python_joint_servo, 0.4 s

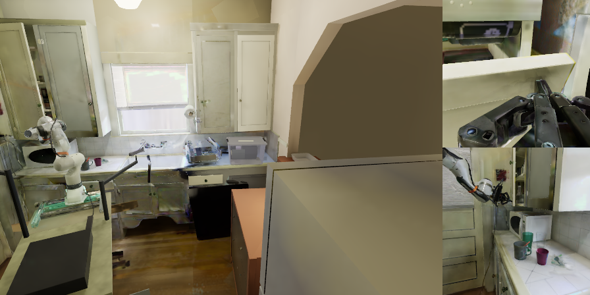R joints 46 20 -21 -96 -87 150 17, 746 321 385, 93 -14 -34, -34 7 -94, 0. Camera -2258 -447 1061, 88 -37 -31, -39 -92 0
arm.servo_j([0.809, 0.343, -0.359, -1.683, -1.521, 2.621, 0.299])
arm.gripper.move(0.000)

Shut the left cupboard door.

arm.servo_j([0.673, 0.503, -0.355, -1.488, -1.451, 2.786, 0.198])
